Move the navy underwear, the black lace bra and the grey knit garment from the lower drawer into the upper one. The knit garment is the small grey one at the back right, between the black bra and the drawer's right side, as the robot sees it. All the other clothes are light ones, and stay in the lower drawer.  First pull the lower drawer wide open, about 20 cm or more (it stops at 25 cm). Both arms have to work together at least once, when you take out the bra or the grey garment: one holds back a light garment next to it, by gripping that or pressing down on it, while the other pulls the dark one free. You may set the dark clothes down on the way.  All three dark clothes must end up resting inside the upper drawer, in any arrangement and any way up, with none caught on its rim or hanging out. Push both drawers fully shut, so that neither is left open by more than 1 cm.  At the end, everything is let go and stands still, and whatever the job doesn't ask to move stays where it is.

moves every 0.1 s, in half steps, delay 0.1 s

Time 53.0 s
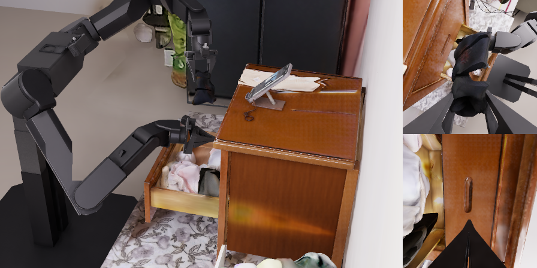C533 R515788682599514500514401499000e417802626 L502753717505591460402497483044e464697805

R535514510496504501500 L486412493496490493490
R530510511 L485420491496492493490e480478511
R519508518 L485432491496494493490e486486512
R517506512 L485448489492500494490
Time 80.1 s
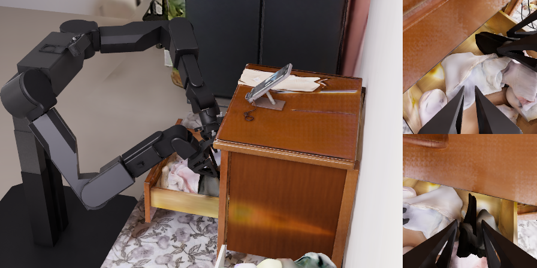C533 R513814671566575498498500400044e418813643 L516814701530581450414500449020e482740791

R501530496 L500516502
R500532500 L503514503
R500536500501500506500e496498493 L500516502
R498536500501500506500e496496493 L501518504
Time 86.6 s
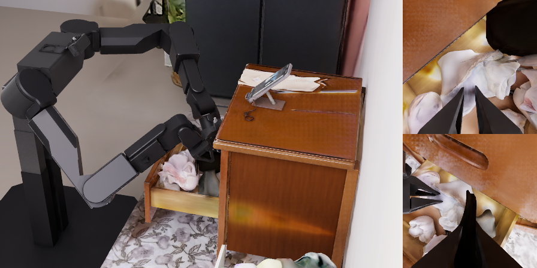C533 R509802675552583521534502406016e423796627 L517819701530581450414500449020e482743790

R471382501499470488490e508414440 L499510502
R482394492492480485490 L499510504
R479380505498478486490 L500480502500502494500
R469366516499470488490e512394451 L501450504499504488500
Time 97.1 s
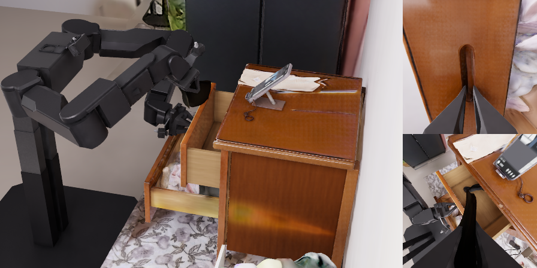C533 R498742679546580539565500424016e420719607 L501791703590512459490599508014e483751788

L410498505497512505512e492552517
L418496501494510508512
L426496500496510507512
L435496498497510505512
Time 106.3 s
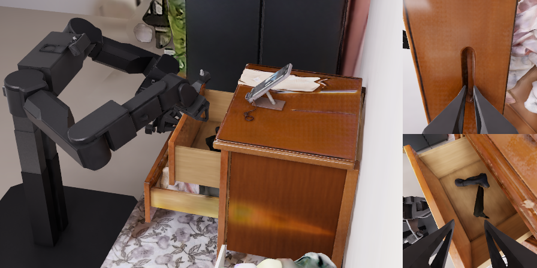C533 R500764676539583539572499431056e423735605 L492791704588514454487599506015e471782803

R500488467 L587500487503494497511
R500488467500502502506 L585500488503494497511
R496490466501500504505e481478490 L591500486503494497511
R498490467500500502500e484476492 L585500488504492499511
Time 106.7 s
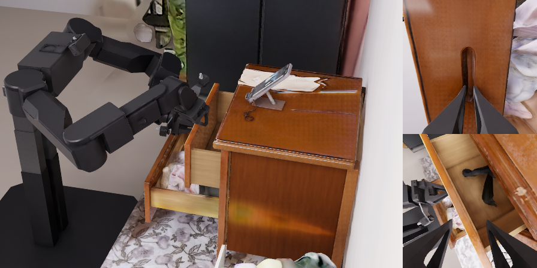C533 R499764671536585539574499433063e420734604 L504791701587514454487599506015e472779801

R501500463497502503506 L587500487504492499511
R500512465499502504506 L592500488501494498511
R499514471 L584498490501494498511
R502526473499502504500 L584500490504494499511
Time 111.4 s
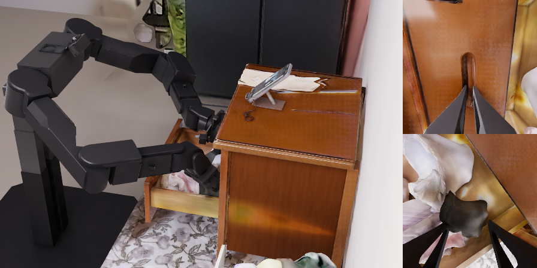C533 R508820661534590529565500424069e427756609 L535792691587514454488599507012e478772789

R502510501e501516504 L508498508
R504510501e501516504 L508498508
R503512505 L508498508
R503514503 L508498508
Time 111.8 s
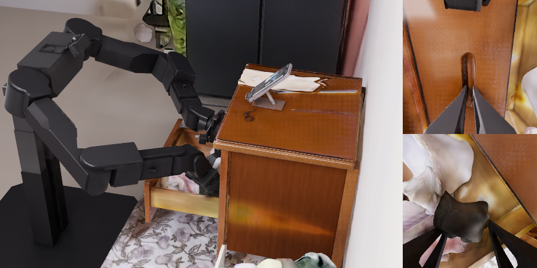C533 R509823661534590529565500424069e428759610 L535792691587514454488599507012e478772789

R501518504 L508498508
R499522502 L508498508
R496520501 L508500508
R494518500 L508498508
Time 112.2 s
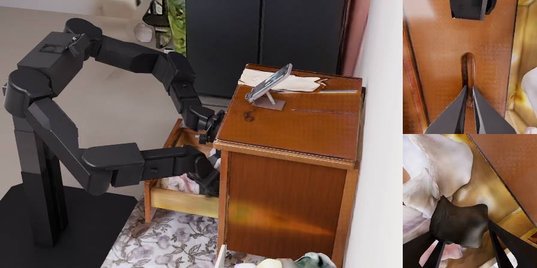C533 R510824662535589529565499424069e428759611 L535792691587514454488599507012e478772789

R494516500 L508500508
R494516500 L508498508
R492514500 L508498508
R492512500 L508498508
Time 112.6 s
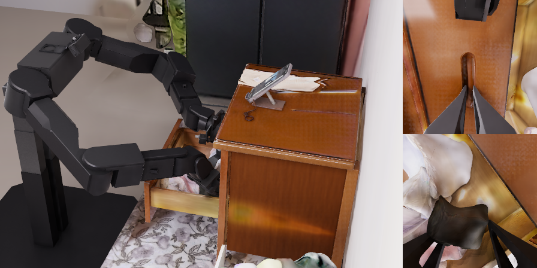C533 R511824662535589529565499424069e428760611 L535792691587514454488599507012e478772789

R492512500 L508498508
R492512502 L508498508
R492512502 L508498508
R494510501 L508498508
R494510501 L508500508
R494510500 L508498508
R492510502 L508498508
R494510500 L508498508
R494510501 L508498508
R494510501 L508498508
R494510501 L508498508
R492510502 L508500508
R492510502500498502460 L508498508500498500505
R492510502500498502460 L508500508500498500505
R496506499499500502460 L508500508
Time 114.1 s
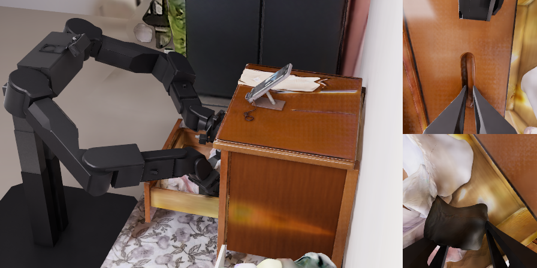C533 R510825662535589529565500424057e428760611 L535792691587514454488599507013e478772789

R496504499499500502460 L508500508
R496504501500500502460 L508498508
R503494503504498499490 L508498508500496500509
R509482504507496494490 L508500508500496500509
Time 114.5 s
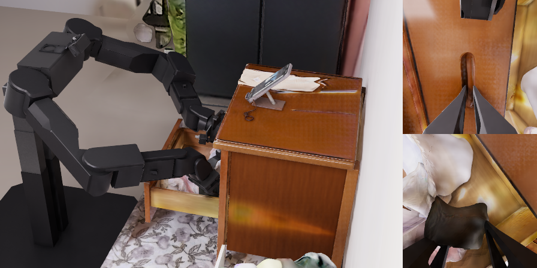C533 R510825662534589529565500424055e428760611 L535792691587514453488599507013e478772789

R513466503506494492490 L508500506500498500508
R513450501506492492490 L508500506500498500508
R516426496506490492460 L508498506500498500508
R519404493506490490460 L508500506500498500508
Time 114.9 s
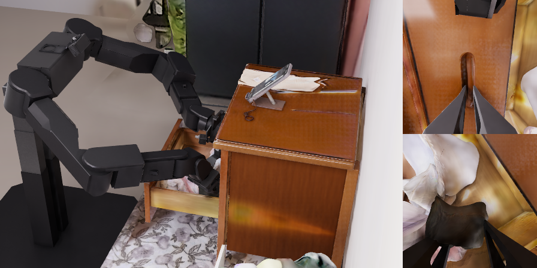C533 R509824664532588534571502429051e428759611 L535792691587514454488599507013e478772789

R521390484503492489460 L508498506500498500508
R518388483503494489460 L508500506500498500508
R519402487503496489460e488470486 L508498506500498500508
R511416493503500489460e484480485 L508498506500498500508
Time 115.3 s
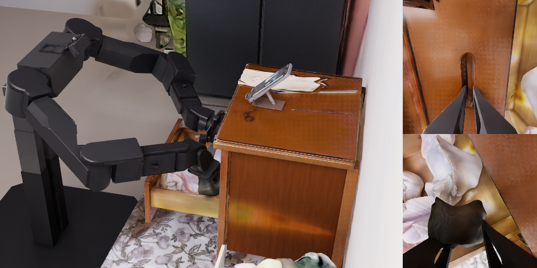C533 R509814663530588537576502435046e428755610 L535792691587514454488599507013e478772789

R505426497506502490490 L508498506500498500508
R496434499504498493490 L508500506500498500508
R500434500504500491490 L508498506500498500508
R503430503503500489490 L508498506500498500508
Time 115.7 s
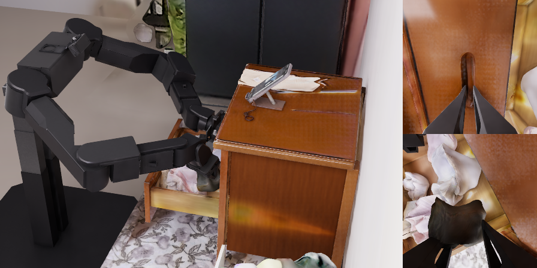C533 R507809662529588538576502435045e426754608 L535792691587514454488599507013e478772789

R504430501503498489490 L508498506500498500508
R504434501504498491490 L508500506500498500508
R506436499504500491490 L508498506500498500508
R504436501504500491490 L508500506500498500508
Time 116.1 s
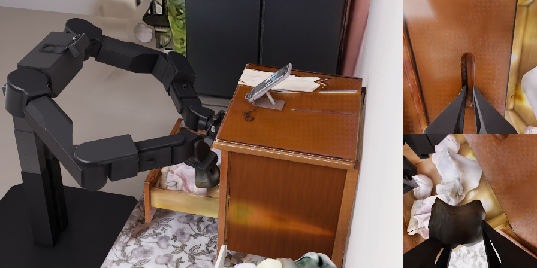C533 R506806662529588538576502435045e425753607 L535792691587514454488599507013e478772789

R506440500504500491490 L508498506500498500508
R510446500503500489490 L508498506500498500508
R510450500503500489490 L508498506500498500508
R510450498502500491490 L508500506500498500508
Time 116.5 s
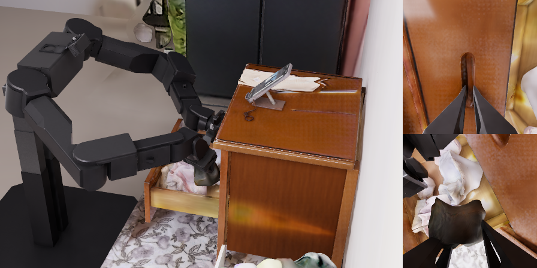C533 R505804662529588538577502436044e424752606 L535792691587514454488599507013e478772789

R510452498502500491490 L508498506500498500508
R512450499504502491490 L508500506500498500508
R508462500502500493490 L508500506500498500508
R502482501 L508498506500498500508
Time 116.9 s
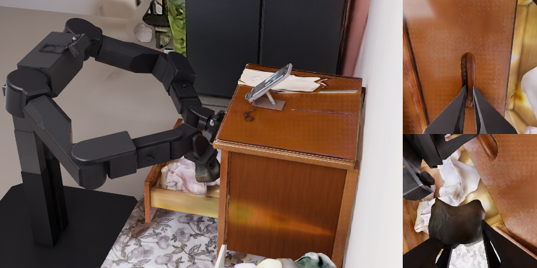C533 R506799662532586539576501435044e424750606 L535792691587514454488599507013e478772789

R500492502 L508498506500498500508
R500494502 L508498506500498500508
R502494500 L508500506500498500508
R502496500 L508498506500498500508
L508498506500498500508
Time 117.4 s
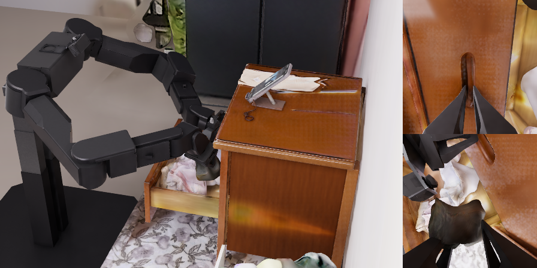C533 R506798662533586539577500436044e423750605 L535792691587514454488599507013e478772789

L508498506500498500508
L508500506500498500508
R486472495 L508498506500498500508
R473446490 L508500506500498500508
R466426486 L508498506500498500508
R474424494 L508500506500498500508
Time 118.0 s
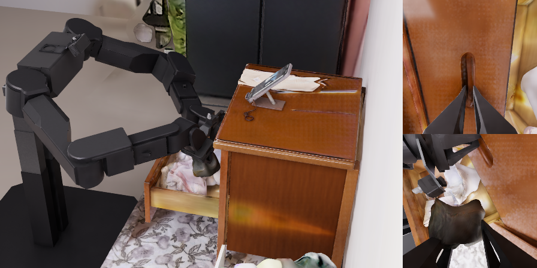C533 R503792661532586539576501435043e421747604 L535792691587514454488599507013e478772789

R479428505 L508498506500498500508
R484428510498498499490 L508498506500498500508
R485426508 L508500506500498500508
R489424507498500500490 L508498506500498500508
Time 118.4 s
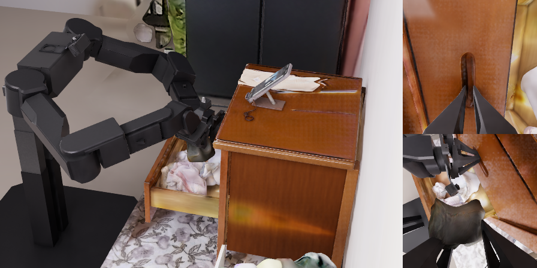C533 R499777661532587539576501435043e418741601 L535792691587514454488599507013e478772789

R490424509 L508500506500498500508
R496454507 L508500506500498500508
R495454514498496499490 L508498506500498500508
R492446517497496503490e505450511 L508500506500498500508
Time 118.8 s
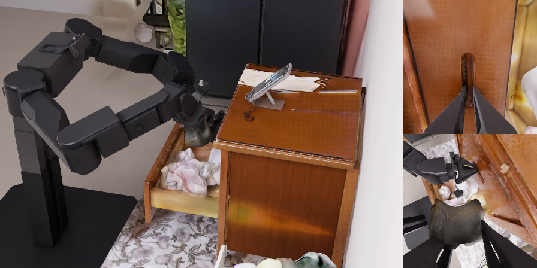C533 R498765661532587537576500435043e417734602 L535792691587514454488599507013e478772789

R497438521e503438514 L508500506500498500508
R501444518494498500490 L498498509500498500512
R498462523495496505490 L486498512500498500512
R503478530497494503490 L457498519500498500512
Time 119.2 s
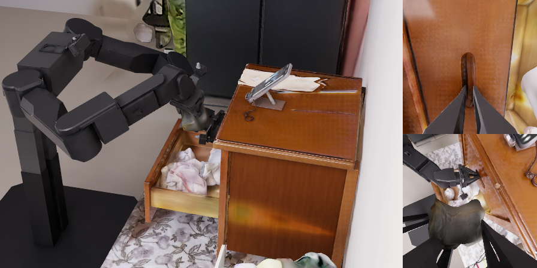C533 R496752664531587537577500437043e417725603 L535792691588514454488599507013e478772789

R509482527498496500490e514454523 L429498522500500500512
R508490525499496502490e510452522 L412496519498504501512
R509500520492496502490 L409496517498506501512
R511508528497494503490 L409496517498506501512
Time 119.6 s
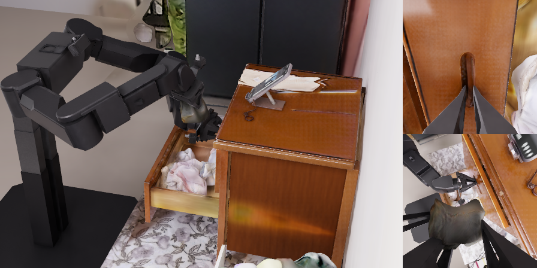C533 R495748669529588537579499439043e418718606 L525792693589515456487599508013e478773792

R511514528497494503490 L409496517498506501512
R512512530499494502490e519474526 L409496517496506501512
R512514530499494502490e517470527 L408494518496506501512
R512510524495496503490 L408496518498504501512e490508519
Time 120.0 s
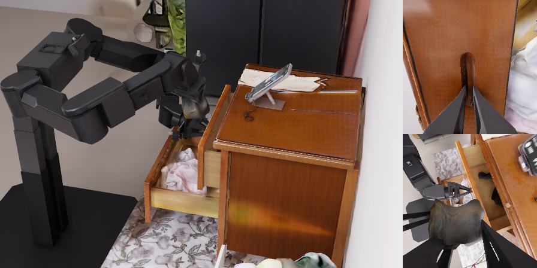C533 R496748675527588540583500444042e421716609 L513792696589515456488599508013e476775796

R511508526497496503490 L406496518498506501512e491510515
R511510528497494503490 L406496518498506501512
R510510529499494502490 L406496518496506501512
R512510530499494502490e520478528 L406496518496506501512
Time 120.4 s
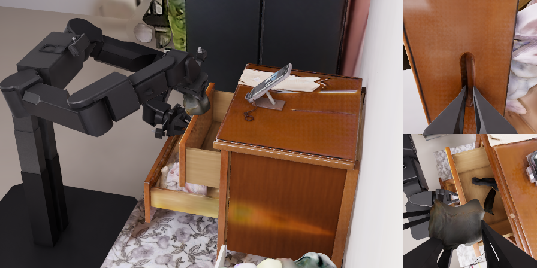C533 R498749681525589539585499448042e424713614 L497791700589514456488599508014e475777798

R511512526499494502490e518476528 L408496518497506503512
R513508519494498502490 L413496516497506503512
R510506514 L431496512497506503512e477542508
R510508522499496502490 L440496509497506503512e473546507
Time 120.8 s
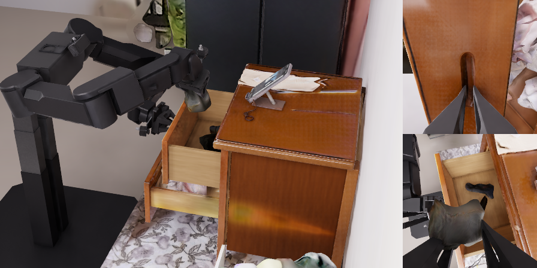C533 R498749686523589540588499452042e427710618 L485791704589513456489599508014e473781798

R509508527499494502490 L444496508495504505512
R511510528499494502490 L448496507497504505512
R508510516e512484522 L459496502497506503512
R509508512e509482520 L469496502497506503512e473540507
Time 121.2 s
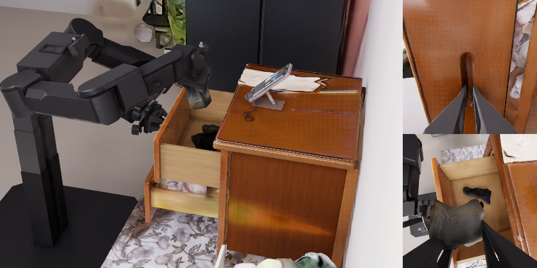C533 R499750691521589541590500456042e430709621 L479791705589514456489599508014e470786799

R510508506494500502490 L475498500497504503512e469546508
R508506514 L475496500493504506512
R510508514499498502490 L477496500495504503512
R507508513 L477496500497504503512e478532504
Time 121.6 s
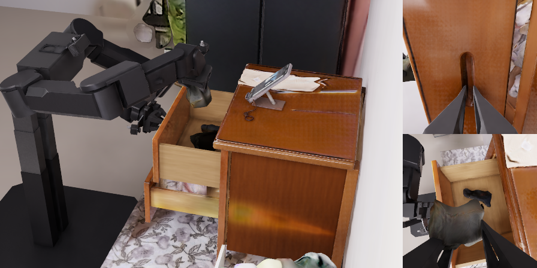C533 R500750694520589541590499457042e431708624 L478791705589514456489599509014e467790800

R509510512499498502490 L477498500497504503512e472538503
R506510509 L481496499495502503512
R507510502e505492511 L485498498497504503512
R506508498e502492508 L485498498497504503512
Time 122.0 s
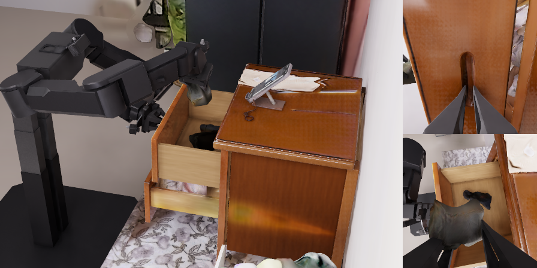C533 R500750696519589541591500459042e433707626 L478791706588514455489599508014e465794800

R507508496 L485498498497502503512
R506504498 L487498497499502502512
R506504498 L489498497498502501512
R504504499 L495498495498502501512
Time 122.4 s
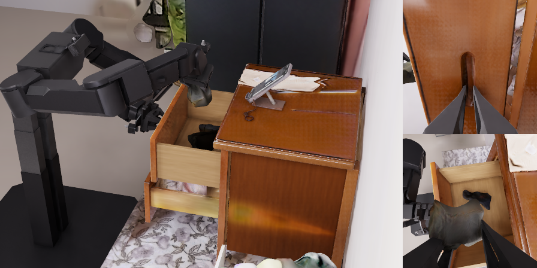C533 R500751696518589541591500459041e433707626 L476791706588514455488599508014e464794801

L495498497498502501511
L498498499500502500511
L498500499500502500512
L498498499500500500512
L498498499500500500511
R501528502 L498498499500500500511
R501558504 L499498498500500500512
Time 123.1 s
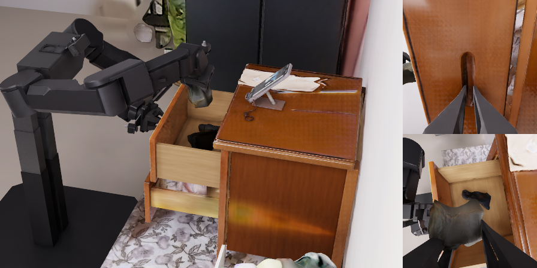C533 R501751696518589541591500459041e433707627 L476791706588514455488599507014e464795801

R497574503 L499498498500500500511
R487588505 L500498500500500500511
R487584505 L500498500500500500512
R487572505 L500498500500500500511
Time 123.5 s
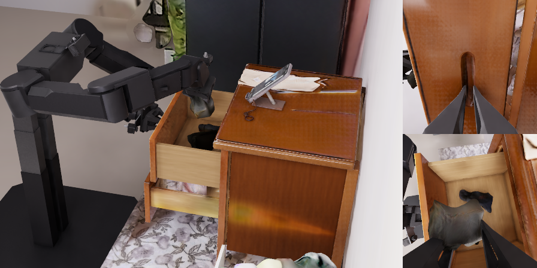C533 R503763697520589541591499458041e436712626 L476791706588514455488599507014e464795801

R485574504e511552485 L500498500500500500511
R486578504e511558485 L500498500500500500512
R483560506 L500498500500500500511
R484550502 L500498500500500500511
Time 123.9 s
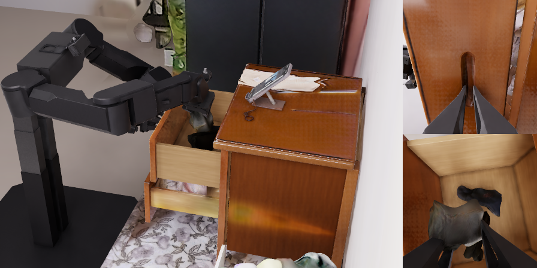C533 R502777698518590540591500458041e438720625 L476791706588514455488599507014e464795801

R489540499 L500498500500500500511
R485544500 L500498500500500500511
R483540498 L500498500500500500512
R485532498 L500498500500500500511
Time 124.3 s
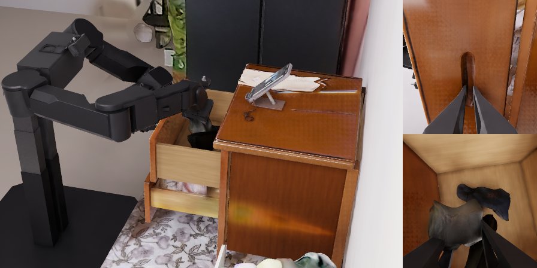C533 R501784699519589541591500459041e439724625 L476791706588514455488599507014e464795801

R487526497 L500498500500500500511
R487530497 L500498500500500500511
R485530498 L500496500500500500511
R487526497e497524490 L500498500500500500511
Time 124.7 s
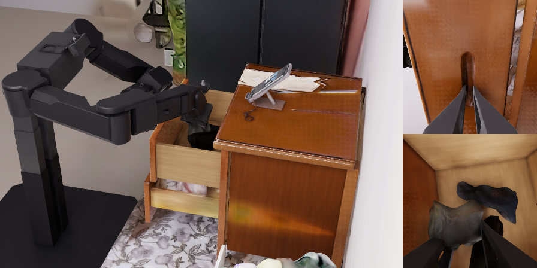C533 R500788699519589541591500458040e440727625 L476791706588514455488599507014e464795801

R487524497e497524490 L500498500500500500511
R488522501 L500498500500500500511
R490514501 L500498500500500500511
R489512499 L500498500500500500511
